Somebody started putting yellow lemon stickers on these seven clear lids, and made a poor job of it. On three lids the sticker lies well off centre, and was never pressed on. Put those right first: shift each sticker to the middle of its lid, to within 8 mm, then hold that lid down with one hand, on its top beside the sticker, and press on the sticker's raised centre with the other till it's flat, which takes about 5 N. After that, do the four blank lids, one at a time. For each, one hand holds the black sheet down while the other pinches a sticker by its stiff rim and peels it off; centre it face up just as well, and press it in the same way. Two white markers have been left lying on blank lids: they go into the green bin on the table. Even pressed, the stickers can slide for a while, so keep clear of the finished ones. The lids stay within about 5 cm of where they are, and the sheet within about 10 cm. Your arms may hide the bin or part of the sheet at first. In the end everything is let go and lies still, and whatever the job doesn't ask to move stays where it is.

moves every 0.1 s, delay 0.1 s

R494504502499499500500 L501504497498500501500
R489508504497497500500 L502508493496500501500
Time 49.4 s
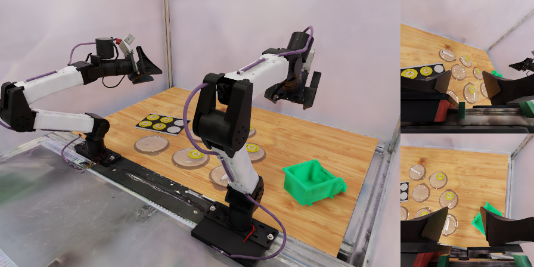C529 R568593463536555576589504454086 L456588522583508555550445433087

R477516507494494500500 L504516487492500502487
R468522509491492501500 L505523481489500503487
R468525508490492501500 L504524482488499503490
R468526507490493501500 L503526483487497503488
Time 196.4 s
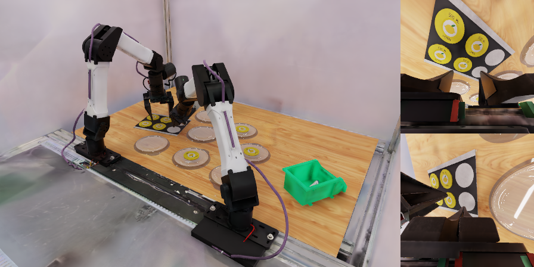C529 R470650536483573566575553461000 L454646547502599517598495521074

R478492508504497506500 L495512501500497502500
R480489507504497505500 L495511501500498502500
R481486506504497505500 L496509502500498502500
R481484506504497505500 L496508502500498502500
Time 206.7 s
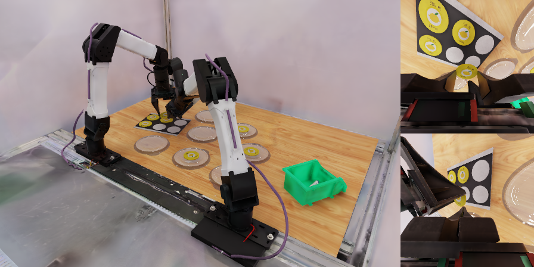C529 R466638532474563573568565467000 L463639541505598518599493510058

R535514464494508503500 L518502466501510502500
R527514474495506502500 L510503475500506503500
R525513474496506503500 L510504476501506503500
R525513471496506503500 L510504475501506503500
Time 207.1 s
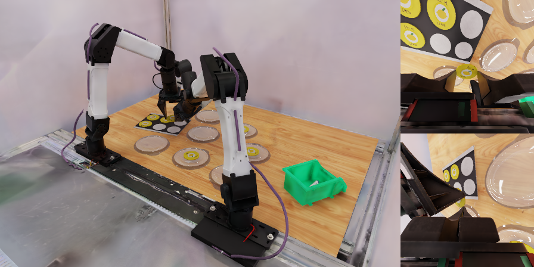C529 R474637523477564573564567462000 L470638531508598517600493495058

R531517462494506503500 L516504469502508503500
R526515472494505502500 L512504475501506503500
R526512474495505503500 L513504477502506503500
R525514471495506503500 L514504480502505503500
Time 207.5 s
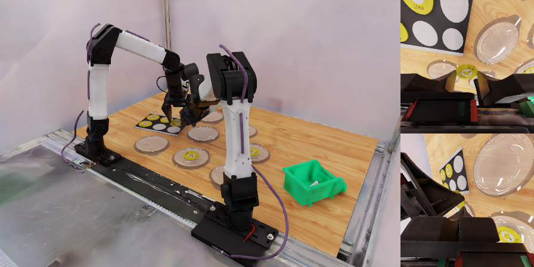C529 R481636514479564574559568458000 L475638521509598516598493484058

R530521460493506503500 L520504474503508503500
R524519469493505502500 L517505480502506503500
R524515471494505503500 L517506480502506503500
R525516470494505503500 L516507481502505504500
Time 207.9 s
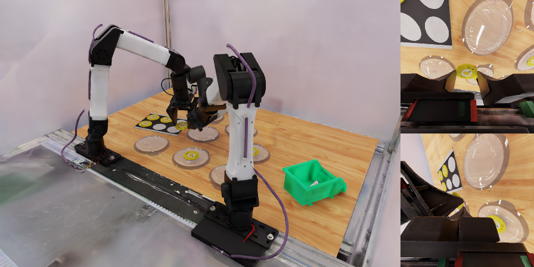C529 R488635505480564574554570454000 L481637512511598516596493473058

R530521459492506503500 L521506474502508503500
R524519468492505502500 L517506478502506503500
R523517469493505502500 L516507479502506503500
R524520466491505503500 L516507480503506503500
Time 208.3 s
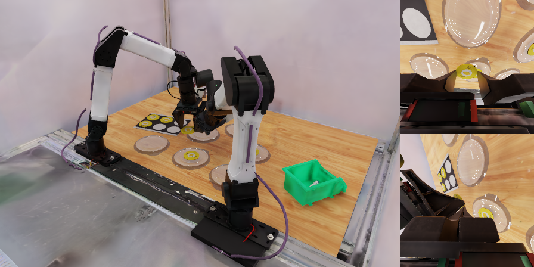C529 R495634497482564575549572451000 L487637504512598515593494462058

R529525456490506503500 L522507474503508503500
R524522465490505503500 L517507478502507503500
R522522464490504503500 L517507479502506503500
R522525461488504503500 L517507481503506504500
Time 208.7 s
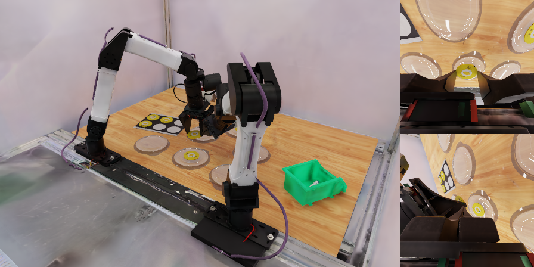C529 R503633489485563576544573448000 L494637494514598515588495452058

R526529452487505504500 L523507474503509503500
R520527459487503503500 L517508478503507503500
R519526460488503503500 L514508479503508504500
R519528458486502504500 L515508481503508504500
